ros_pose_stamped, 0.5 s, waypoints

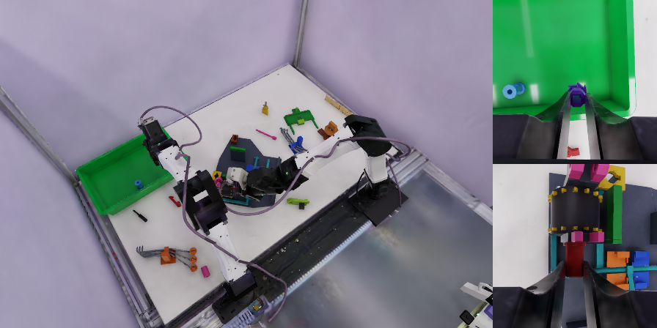R 271 101 74, 66 38 -64, 65 -72 24, 20. L 552 275 118, 69 -3 -72, -6 -100 -1, 18. Camera -167 411 1055, 45 -33 -83, -60 -80 0
right_pose: {position: {x: 0.2713, y: 0.1012, z: 0.0735}, orientation: {x: -0.827, y: -0.372, z: -0.420, w: 0.043}}
right_gripper: {position: 0.0199}
left_pose: {position: {x: 0.5519, y: 0.2755, z: 0.1182}, orientation: {x: 0.928, y: -0.029, z: 0.372, w: 0.007}}
left_gripper: {position: 0.0184}

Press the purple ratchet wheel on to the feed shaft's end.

right_gripper: {position: 0.0000}
left_pose: {position: {x: 0.4563, y: 0.2283, z: 0.1302}, orientation: {x: 0.889, y: -0.233, z: 0.383, w: 0.089}}
left_gripper: {position: 0.0000}
